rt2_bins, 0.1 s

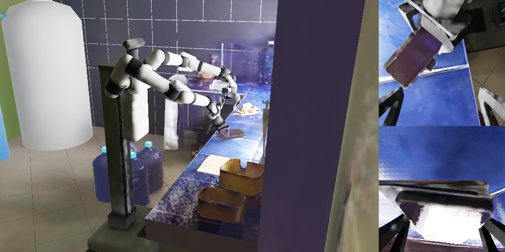R 441 270 51, 37 31 -88, -64 76 0, 74. L 430 372 186, -9 -49 -87, -98 18 0, 84. Camera 918 -1651 819, -32 88 -34, 94 34 0

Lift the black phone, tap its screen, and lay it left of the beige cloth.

0 127 128 126 128 128 128 160 128 130 129 128 128 129 0
